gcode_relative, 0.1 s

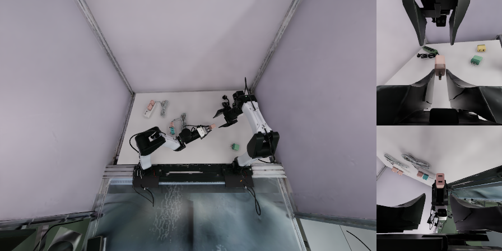R 264 -182 221, 8 46 -88, -84 -44 -31, 63. L 247 -124 165, 44 -90 7, -84 -44 -31, 26. Camera -190 -9 958, 50 3 -86, 0 -100 -4

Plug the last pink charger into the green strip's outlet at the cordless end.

T1 G91 G1 X1.5 Y1.6 Z-9.0 A0.1 B0.2 C-0.1 S63.7
T2 G91 G1 X0.0 Y0.0 Z0.0 A0.0 B0.0 C0.0 S10.6
